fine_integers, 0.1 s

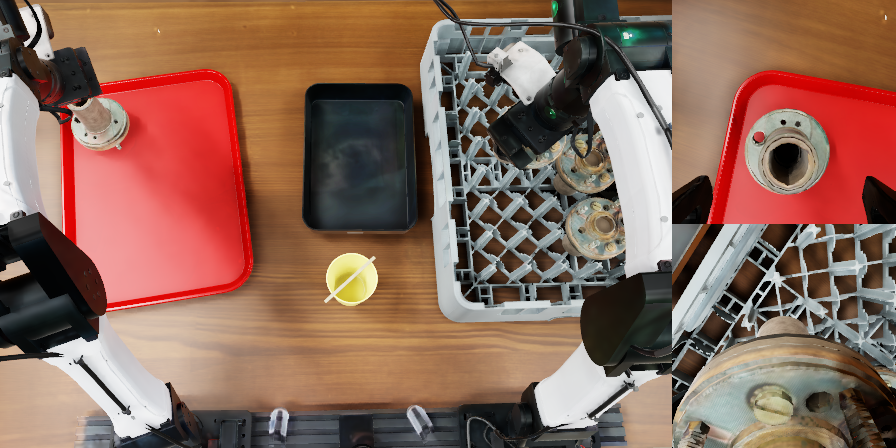R 387 -240 215, 17 4 -98, 60 -79 7, 93. L 495 416 179, 47 15 -87, 31 -95 0, 76. Camera 42 30 909, 30 -1 -95, -3 -100 0
38724,-24000,21484,29486,10033,2742,9284,49458,41579,17877,-29249,-4703,-7808,7568

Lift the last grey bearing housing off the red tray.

38025,-25288,19810,29086,10790,883,5228,49215,41613,17480,-29284,-4706,-7614,7606
